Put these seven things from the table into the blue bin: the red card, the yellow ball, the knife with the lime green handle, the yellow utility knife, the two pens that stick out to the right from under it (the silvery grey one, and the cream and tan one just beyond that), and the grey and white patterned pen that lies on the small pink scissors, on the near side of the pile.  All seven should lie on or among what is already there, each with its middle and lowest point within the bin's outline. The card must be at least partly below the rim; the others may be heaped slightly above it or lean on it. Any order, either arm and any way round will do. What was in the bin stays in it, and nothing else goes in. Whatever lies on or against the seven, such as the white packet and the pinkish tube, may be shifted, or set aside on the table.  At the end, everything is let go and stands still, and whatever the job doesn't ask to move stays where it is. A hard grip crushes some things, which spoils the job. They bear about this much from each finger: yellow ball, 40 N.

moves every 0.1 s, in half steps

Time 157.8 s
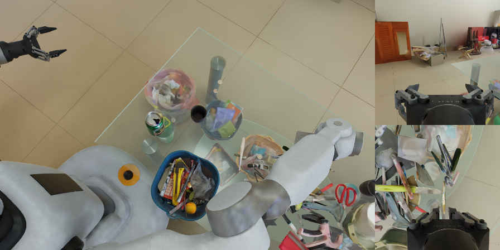C573 R612735286535593492530497595019e517632241 L378713397584527547549500413102e305731280

R513508501e505520508
R505504503e501506503
hold
hold
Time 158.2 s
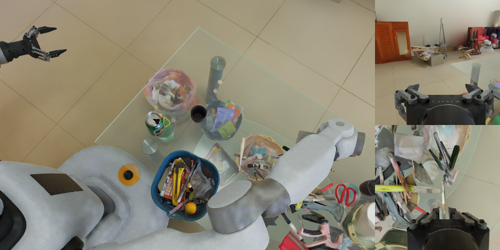C573 R613735286534593492531497595019e517635242 L378713397584527547549500413102e305731280

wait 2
R509528501500498500500
R517556499500494500500
R513554494
R511548493
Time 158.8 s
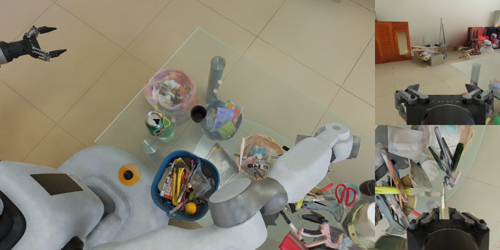C573 R615744286535594493529497596019e518641244 L378713397584527547549500413102e305731280

R517548499501496498500
R513544498
R508532495
R510520499
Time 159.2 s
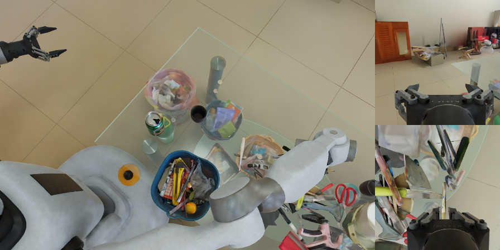C573 R618751285535593493527497596019e519648245 L378713397584527547549500413102e305731280

R509522501
R504514500500500500481
R502506501500500500481
R501500503500500500488
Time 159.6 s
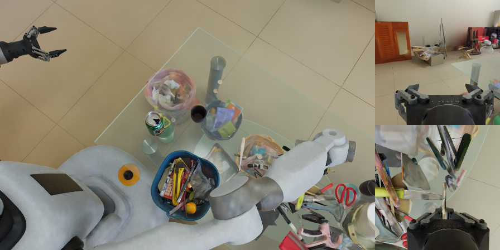C573 R619753285535593493527497596009e519651246 L378713397584527547549500413102e305731280

R499500502500500500492
R499500502500500500492
R500500500500500500492
R500488500
R500474500
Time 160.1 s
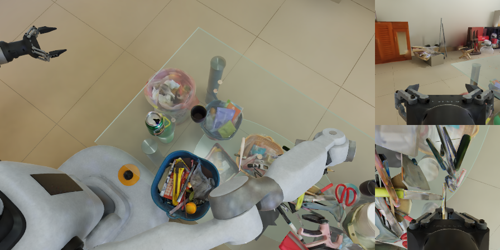C573 R618752286535593493527497596009e519650246 L378713397584527547549500413102e305731280

R502458501
R504452500
R504442498
R505436496
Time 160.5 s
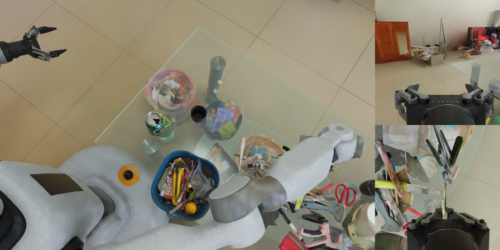C573 R618742286535593493527497596009e518643244 L378713397584527547549500413102e305731280

R484422492
R462414489
R446420488
R442434488
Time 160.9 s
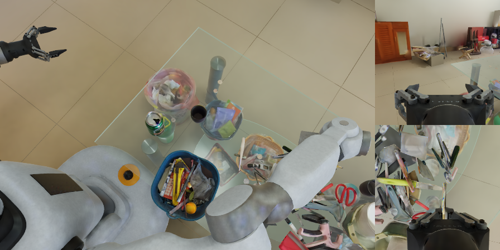C573 R611727285536593494527496596009e516628239 L378713397584527547549500413102e305731280

R461466490
R485488493
R500502493
R502502492
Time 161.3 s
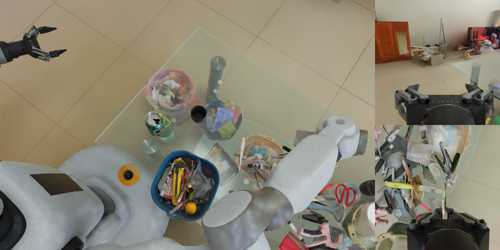C573 R607724285535593494527496596009e514622236 L378713397584527547549500413102e305731280

R502502492
R502502492
R501500494
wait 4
R501498498e498498499
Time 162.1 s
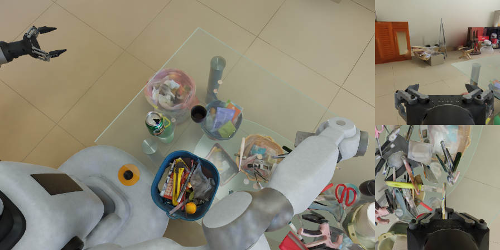C573 R608724284535593493527497596009e514622235 L378713397584527547549500413102e305731280

R501492498499494497492e497490493
R500486496497486493492e492476486
R496480495496480491492e488464478
R490476494497474489492e481454470
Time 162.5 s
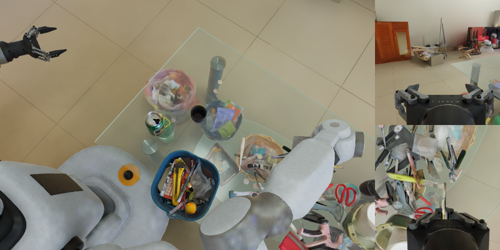C573 R608721283541591496516497599009e513617232 L378713397584527547549500413102e305731280

R479472492497468489492e476446462
R465472488496464491492e472440454
R448478489497460493492e467440447
R426486490498454496492e464440440
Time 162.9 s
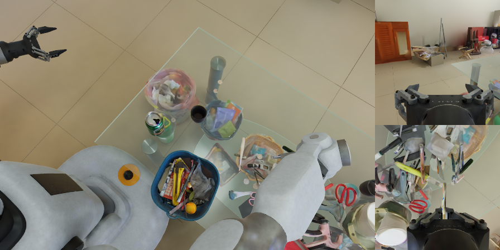C573 R601716282548587506488500599009e507606223 L378713397584527547549500413102e305731280

R401494489497450501492e458440434
R378502488499448506492e453444431
R355510488501448510492e451448427
R333518482503448514492e450454425
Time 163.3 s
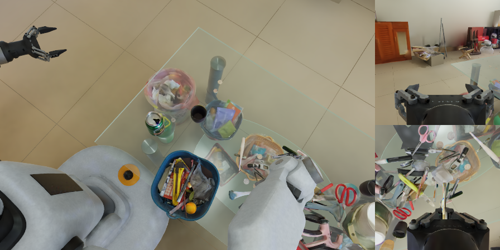C573 R577717281539589523451499587009e498596210 L378713397584527547549500413102e305731280

R313522479503448518492e448462424
R304522475504450521492e450470425
R298520474505452522492e452476428
R300518471505454522492e455482432
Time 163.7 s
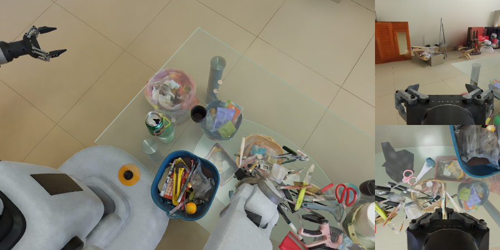C573 R538722276516592536424488564009e489590196 L378713397584527547549500413102e305731280

R310514470504460521492e460488440
R330510471504466521492e466492448
R359506474503470518492e471496459
R396502478502478513492e479498469
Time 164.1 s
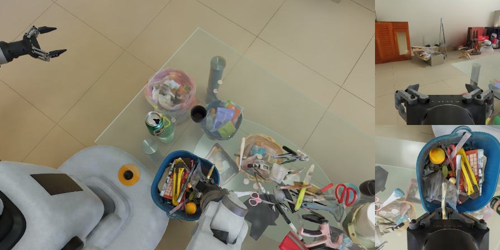C573 R507724271495592539413477544009e483588187 L378713397584527547549500413102e305731280

R437500487502488508492e487500480
R474500493e494500491
R495500497
hold
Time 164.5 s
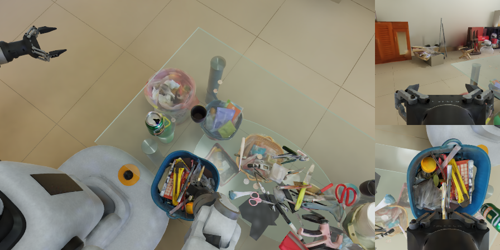C573 R501724269491591540412474541009e482589185 L378713397584527547549500413102e305731280

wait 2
R491518499
R484536499
R479540496
R483532497
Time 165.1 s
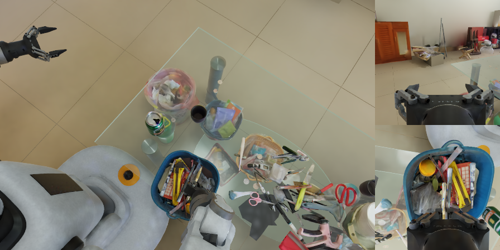C573 R499729269492591540412474541009e485590186 L378713397584527547549500413102e305731280

R489526498
R493524500
R496514500500500500514
R497504501500500500513
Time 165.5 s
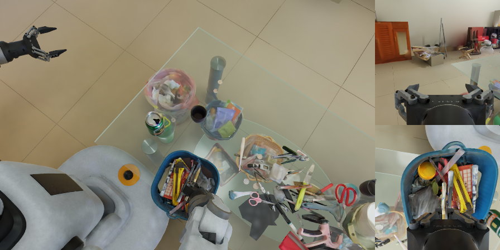C573 R498733269492591540412474541014e488592187 L378713397584527547549500413102e305731280

R498500499500500500510
hold
hold
hold
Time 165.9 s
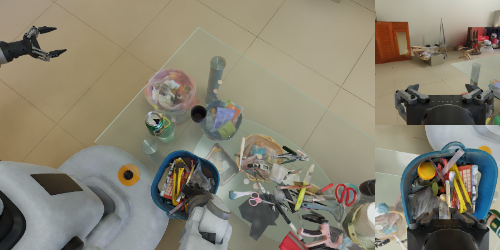C573 R498733269492591540412474541020e488592187 L378713397584527547549500413102e305731280

hold
R500486500
R503472499
R514460499500500500507
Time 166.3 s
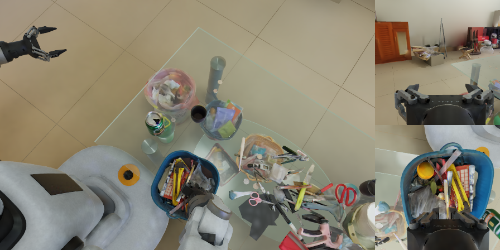C573 R498729269491591539412474540021e485590186 L378713397584527547549500413102e305731280

R524458499500500500507
R539454498499502497505
R543454496
R532470498
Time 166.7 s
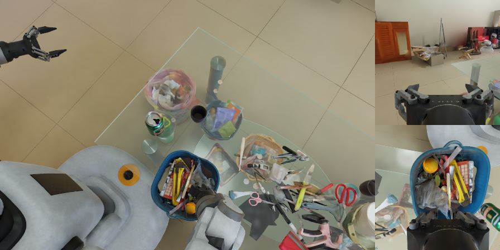C573 R503721268491592539412474541027e480588184 L378713397584527547549500413102e305731280

R516488501
hold
hold
R509500501e503502502
R528500503501498498500e512504507
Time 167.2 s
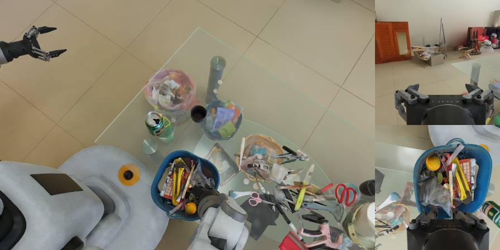C573 R505721268492592539412475541027e480588184 L378713397584527547549500413102e305731280

R558502510499498497500e526508518
R586506513498498496500e539512531
R608510515497498493500e550518540
R626516512495498492500e557526545
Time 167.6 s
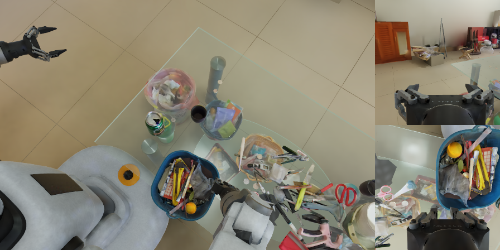C573 R523722270494593537410478539027e487591190 L378713397584527547549500413102e305731280

R638520508494498491500e564532549
R650524501492498490500e567540551
R653530491491500492500e567548551
R654534482488502493500e567554551
